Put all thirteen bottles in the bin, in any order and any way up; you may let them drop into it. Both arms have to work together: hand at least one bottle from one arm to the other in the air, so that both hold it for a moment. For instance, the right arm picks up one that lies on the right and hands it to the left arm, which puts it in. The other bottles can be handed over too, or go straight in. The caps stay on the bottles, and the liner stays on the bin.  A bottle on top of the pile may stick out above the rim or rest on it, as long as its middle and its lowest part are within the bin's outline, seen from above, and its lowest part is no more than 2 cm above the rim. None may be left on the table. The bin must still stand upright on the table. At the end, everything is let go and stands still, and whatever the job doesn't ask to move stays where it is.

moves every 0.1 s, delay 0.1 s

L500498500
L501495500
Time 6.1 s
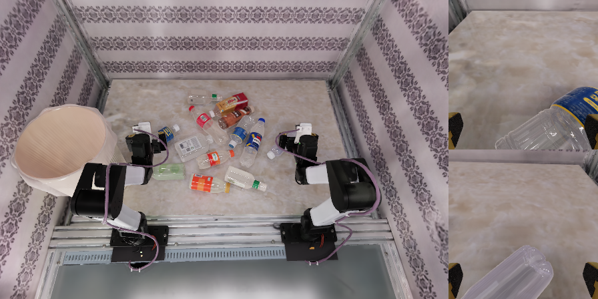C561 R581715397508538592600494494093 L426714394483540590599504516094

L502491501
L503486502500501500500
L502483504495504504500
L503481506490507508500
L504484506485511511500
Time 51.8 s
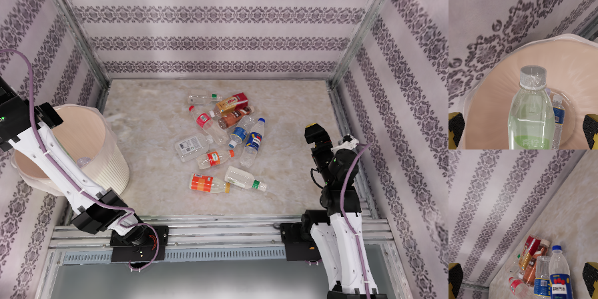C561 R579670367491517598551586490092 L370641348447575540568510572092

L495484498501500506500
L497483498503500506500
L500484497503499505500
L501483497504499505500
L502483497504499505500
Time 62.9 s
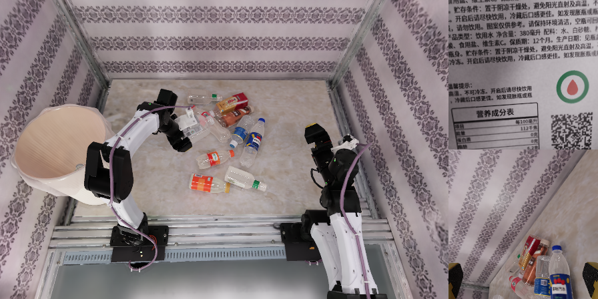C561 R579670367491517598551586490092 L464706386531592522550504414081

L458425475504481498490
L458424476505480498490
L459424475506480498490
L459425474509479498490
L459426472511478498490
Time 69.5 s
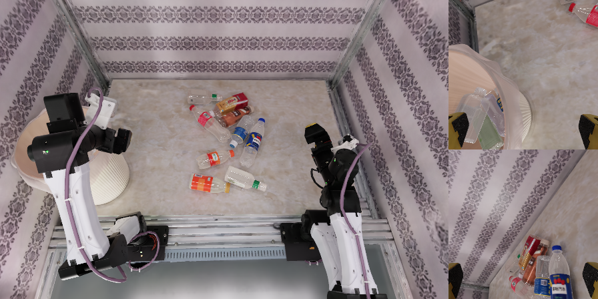C561 R579670367491517598551586490092 L424646352498575566595521479085

L537526484488516504500
L532529485488515505500
L529535487488515505500
L527535488489516505500
L526537490491517505500
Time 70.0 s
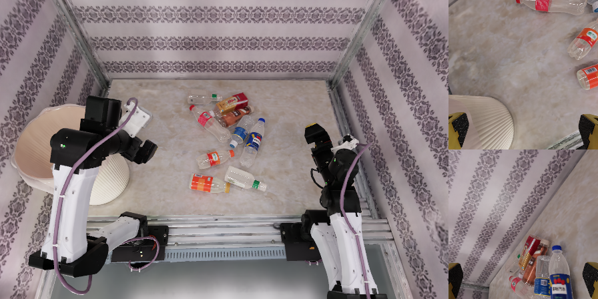C561 R579670367491517598551586490092 L443654350514582555584519449085

L526535493493519505500
L528533495495520504500
L528532497497522504500
L531533497497523503500
L533534496496525502500
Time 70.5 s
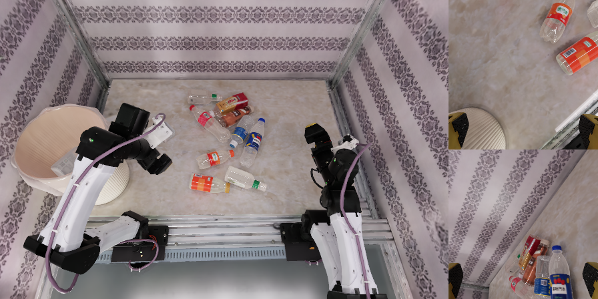C561 R579670367491517598551586490092 L453668348521588542569517429085

L535534496495526501500
L535535496494526501500
L536536495494526501500
L536536493494527501500
L536536492494527501500
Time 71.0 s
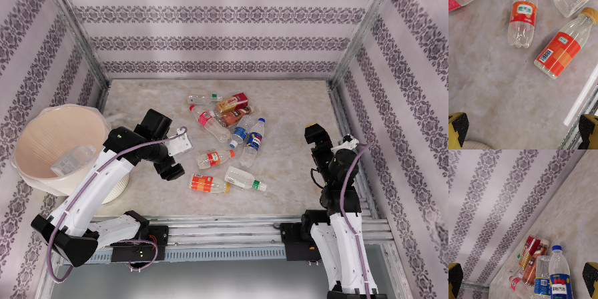C561 R579670367491517598551586490092 L466681349528592529546514412085

L535536492493527501500
L535537491493527501500
L534537490493527501500
L531536489493527501500
L527533489493524501500
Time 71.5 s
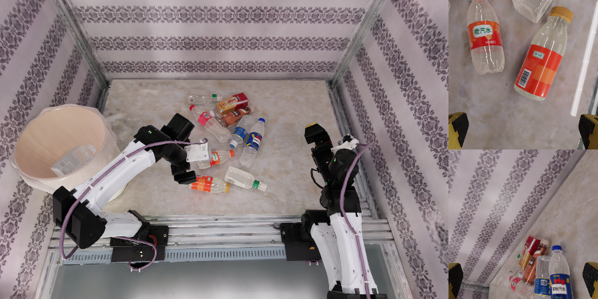C561 R579670367491517598551586490092 L479695349532594513517508402085

L520526488494520500500
L515522487494517500500
L512519486494515500500
L508516486494511501500
L506516485494510501500
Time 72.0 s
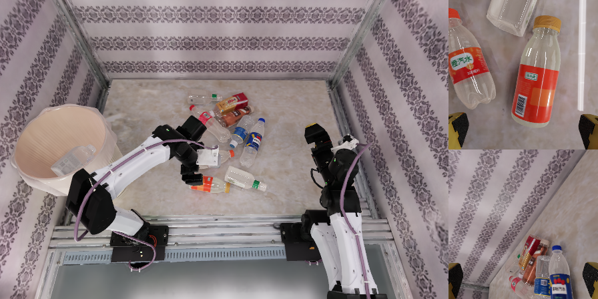C561 R579670367491517598551586490092 L486702350533594504499505400085

L505515485494510501500
L504517484493510502500
L502516484493509502500
L502515484494508502500
L502514483494507502500
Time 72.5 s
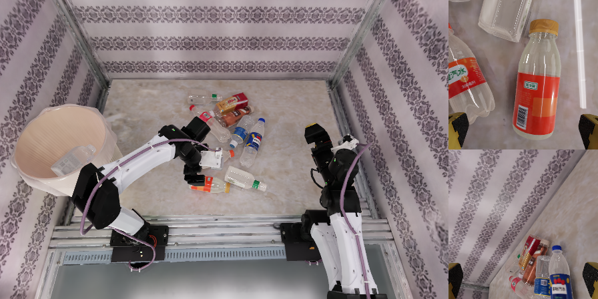C561 R579670367491517598551586490092 L488705350533594501492504400085

L503516483493507502500
L502517483493507502500
L500515484493506502500
L499512483494505502500
L499509483494505502500
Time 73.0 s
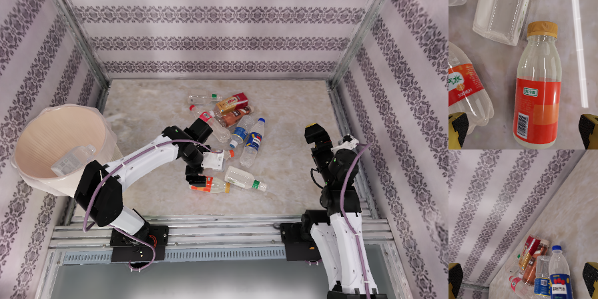C561 R579670367491517598551586490092 L490708350533594500489504401085

L498509483494505502500
L497509484493504502500
L497509484493504502500
L497508485494503502500
L496506488495502502500
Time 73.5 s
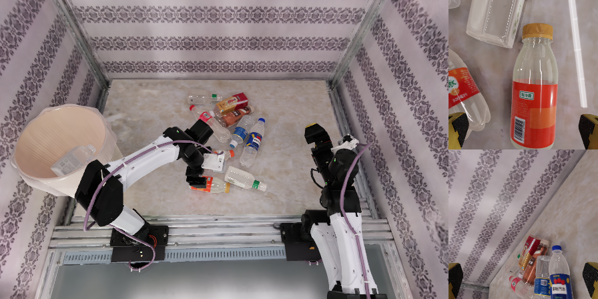C561 R579670367491517598551586490092 L491709348534594498487502401085

L497503492497501502500
L497501496
L497501496
L497501497
L497500498
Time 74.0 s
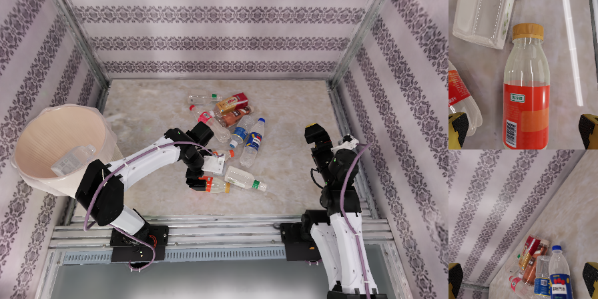C561 R579670367491517598551586490092 L491710346533594495485500401085

L498500499
hold
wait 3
L501505501
L502510502500501500500
L505521502
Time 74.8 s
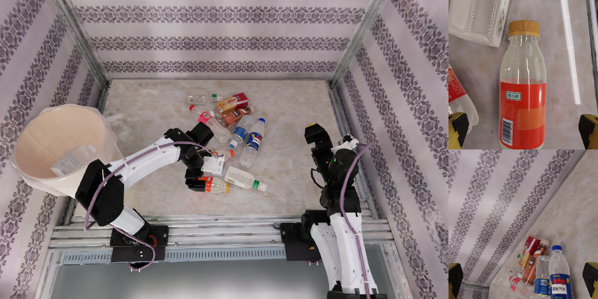C561 R579670367491517598551586490093 L490710345532595493485498401085

L508529503501503499500
L511536504503503498500
L515539508504503496500
L517536510506502495500
L518532512506501494500
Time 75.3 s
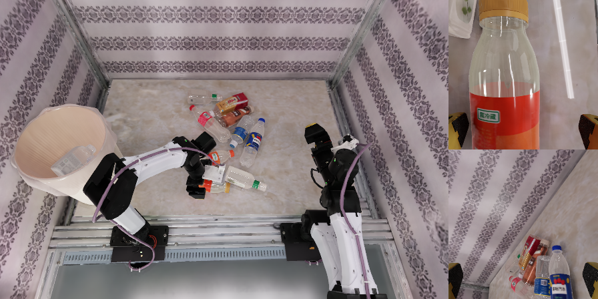C561 R579670367491517598551586490093 L489722342527595487483492402085

L517522512507501494500
L516516513506500494500
L514508512506499494460
L511503510505499495460
L509500508504499496469
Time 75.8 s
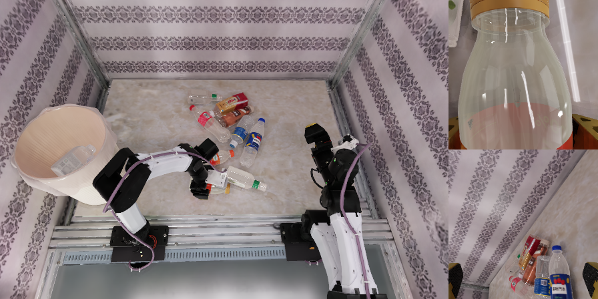C561 R579670367491517598551586490093 L492733343528595489481494402062

L508500508504499496477
L508500508504499496477
L508500508504499496477
L506482506503499497490
L504464505502499498490
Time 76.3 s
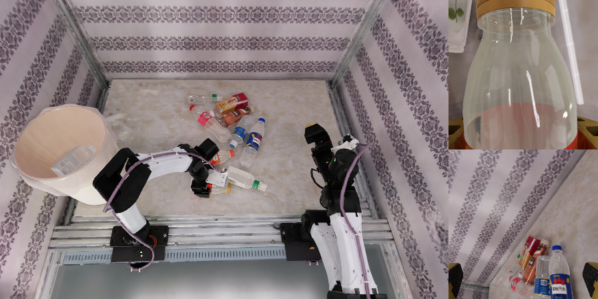C561 R579670367491517598551586490093 L493733344530595490481496402058

L501441504502498498490
L499420504504497497490
L484413503504492498490
L468418501502487500490
L451430501500482502490
